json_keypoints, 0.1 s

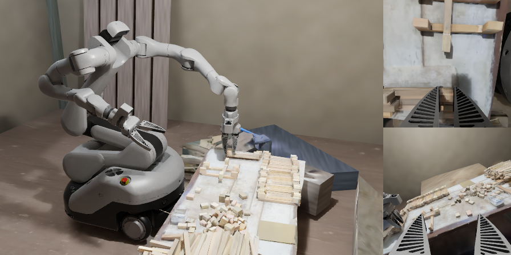R 340 -268 224, 92 1 -40, -12 -94 -31, 119. L 591 109 47, -1 7 -100, -99 -11 0, 31. Camera 1011 -1675 849, -32 88 -34, 94 34 0
{"right": {"points": [230.4, -269.2, 272.0, 348.7, -202.0, 245.2, 331.9, -333.5, 202.7]}, "left": {"points": [591.3, 100.7, 166.6, 565.2, 106.3, 46.8, 616.0, 112.1, 46.9]}}

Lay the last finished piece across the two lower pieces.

{"left": {"points": [590.9, 97.6, 215.3, 571.7, 103.2, 95.5, 609.5, 107.8, 95.7]}}
